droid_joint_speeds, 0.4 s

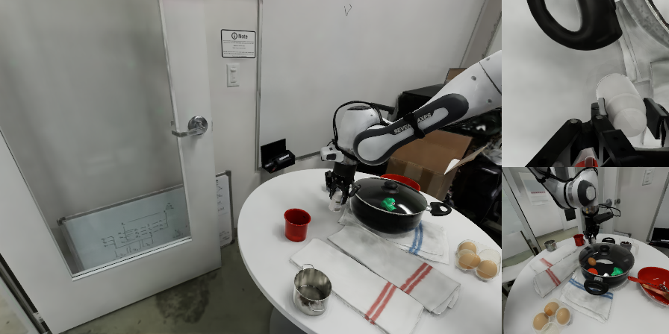R joints -12 77 21 -61 -28 135 -79, 739 20 93, 1 0 -100, -100 -1 -1, 37. Camera 329 717 612, 72 -52 -46, -58 -81 1

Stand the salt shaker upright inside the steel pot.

[0.00, 0.00, 0.01, 0.00, -0.01, 0.00, 0.00, 1.00]
